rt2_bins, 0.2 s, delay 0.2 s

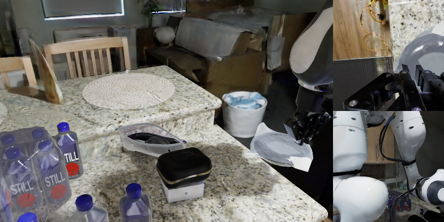R 345 -172 148, 2 -3 -100, 13 99 -3, 14. Camera 24 405 541, 77 -43 -47, -48 -88 0

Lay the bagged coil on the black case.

0 128 128 128 128 128 129 255
